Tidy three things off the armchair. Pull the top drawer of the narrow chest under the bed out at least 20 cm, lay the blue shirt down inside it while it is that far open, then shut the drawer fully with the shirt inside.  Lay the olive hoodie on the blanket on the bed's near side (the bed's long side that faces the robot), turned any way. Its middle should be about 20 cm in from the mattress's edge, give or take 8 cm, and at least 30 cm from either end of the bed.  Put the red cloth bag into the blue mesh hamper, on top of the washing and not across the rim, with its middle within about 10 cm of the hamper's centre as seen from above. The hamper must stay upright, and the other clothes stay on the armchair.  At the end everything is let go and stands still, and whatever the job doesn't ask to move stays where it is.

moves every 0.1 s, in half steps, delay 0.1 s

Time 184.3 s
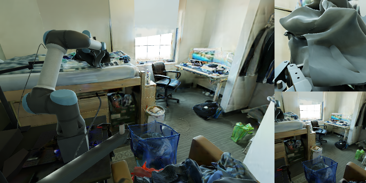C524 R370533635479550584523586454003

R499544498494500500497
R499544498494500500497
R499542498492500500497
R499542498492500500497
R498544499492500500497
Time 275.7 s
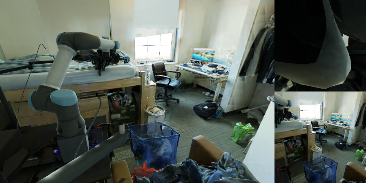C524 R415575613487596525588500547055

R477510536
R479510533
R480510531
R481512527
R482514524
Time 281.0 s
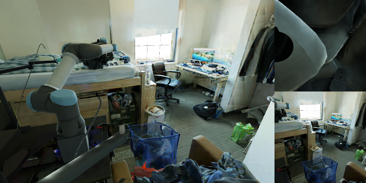C524 R401577635480591536588501547055

R487492519507500502500
R489492518507500502500
R490494515505500503500
R489494514
R491494513505500503500
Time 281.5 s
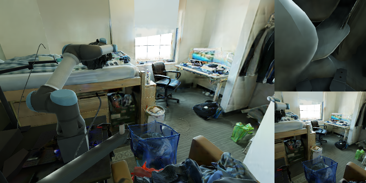C524 R399576637479590538588500547055

R491494511
R493494511
R493494511
R492494509504500501500
R490494509
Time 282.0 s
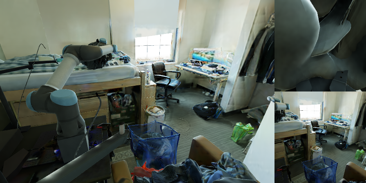C524 R398576639479589540588500547055

R490494509
R488496508505500503500
R488496508
R488496508
R488496508
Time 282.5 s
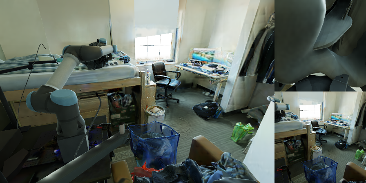C524 R398576640479589541589500546055

R488496508
R488496508502498501500
R489496505
R491496505
R492496502
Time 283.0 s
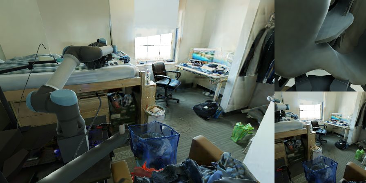C524 R397576641478588542589500546055

R494496502
R496496501
R496496501
R498496501
hold
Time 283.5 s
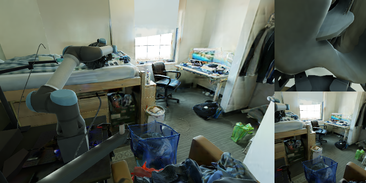C524 R396576641477588542588500547055

hold
hold
hold
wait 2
R507498489
R515498481
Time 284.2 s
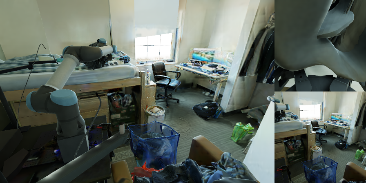C524 R396576641477588542588500547055

R521496471
R527494465
R532494461
R534492459
R536492458
